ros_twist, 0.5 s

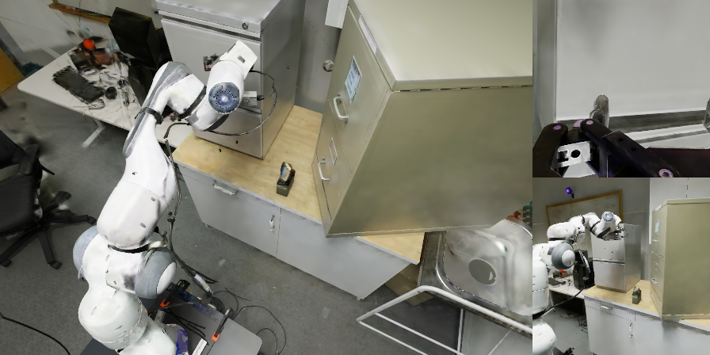R 765 153 599, 80 53 -29, -55 83 -1, 82. Camera 108 -355 1104, 50 28 -82, 50 -87 0

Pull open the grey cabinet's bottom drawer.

twist: {linear: {x: -0.001, y: -0.001, z: 0.000}, angular: {x: 0.00, y: 0.00, z: 0.00}}
gripper: {position: 0.082}
